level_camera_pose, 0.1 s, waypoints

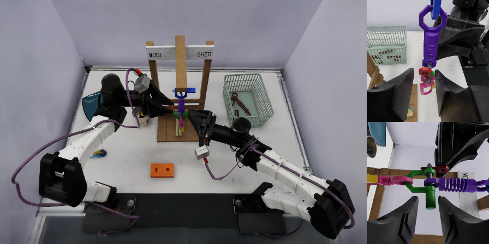R 34 655 412, -95 3 32, -5 -100 -3, 29. L -41 627 435, 100 -3 -5, -5 -6 -100, 31. Camera 956, 1 86 51, 100 -1 0
R508664353405503532495400497029 L490657359600497495495494400031

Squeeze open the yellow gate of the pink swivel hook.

R510664352405503532496400497030 L488656359600497496496495400032
